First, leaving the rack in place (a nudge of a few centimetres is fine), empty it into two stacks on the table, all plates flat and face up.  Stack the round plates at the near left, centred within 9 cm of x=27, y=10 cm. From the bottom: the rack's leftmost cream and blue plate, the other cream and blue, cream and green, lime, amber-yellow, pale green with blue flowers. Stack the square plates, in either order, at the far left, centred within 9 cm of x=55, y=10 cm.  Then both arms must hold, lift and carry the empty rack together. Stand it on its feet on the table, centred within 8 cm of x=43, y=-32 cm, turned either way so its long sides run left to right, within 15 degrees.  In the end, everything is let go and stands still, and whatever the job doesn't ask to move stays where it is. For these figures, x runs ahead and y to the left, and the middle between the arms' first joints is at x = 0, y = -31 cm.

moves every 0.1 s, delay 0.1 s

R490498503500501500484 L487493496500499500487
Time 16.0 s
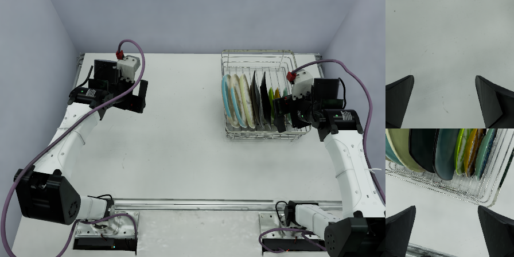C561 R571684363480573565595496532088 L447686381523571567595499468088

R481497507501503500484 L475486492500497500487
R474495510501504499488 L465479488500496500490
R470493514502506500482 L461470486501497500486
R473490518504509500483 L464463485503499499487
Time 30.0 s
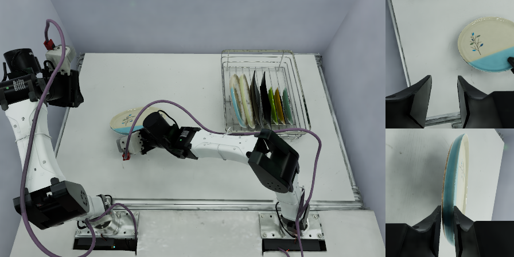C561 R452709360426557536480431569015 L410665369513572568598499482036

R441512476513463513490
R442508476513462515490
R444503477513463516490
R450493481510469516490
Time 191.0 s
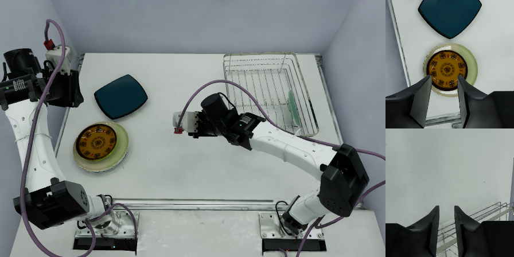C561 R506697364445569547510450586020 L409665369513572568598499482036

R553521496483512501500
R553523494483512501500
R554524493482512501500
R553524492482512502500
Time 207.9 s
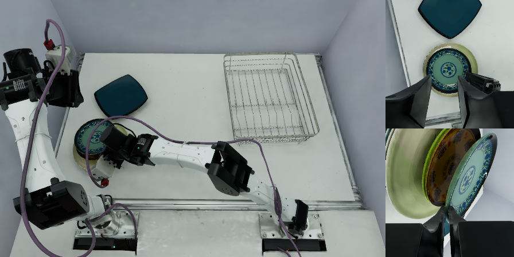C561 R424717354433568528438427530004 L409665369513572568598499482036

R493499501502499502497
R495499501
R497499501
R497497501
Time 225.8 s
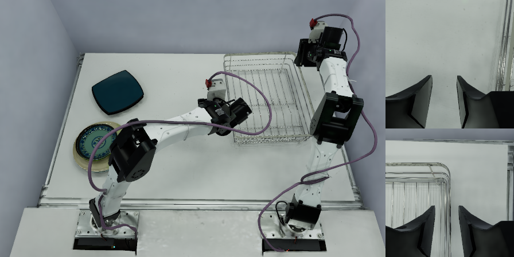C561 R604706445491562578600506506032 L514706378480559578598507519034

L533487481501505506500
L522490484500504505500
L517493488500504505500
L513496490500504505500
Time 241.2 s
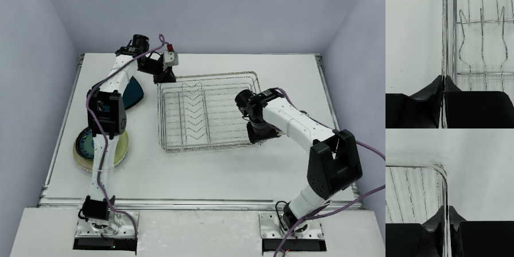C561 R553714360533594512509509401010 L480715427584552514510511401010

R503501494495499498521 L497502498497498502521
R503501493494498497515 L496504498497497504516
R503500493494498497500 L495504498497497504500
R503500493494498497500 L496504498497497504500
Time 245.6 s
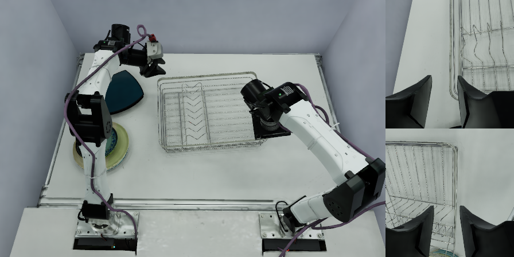C561 R551688356527592529507528404036 L471692422588543522511526404036

hold
hold
hold
hold
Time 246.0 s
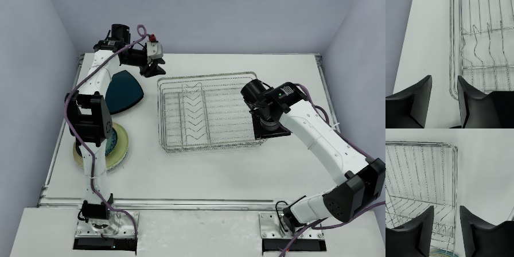C561 R551688356527592529507528404036 L471692422588543522511526404036

done
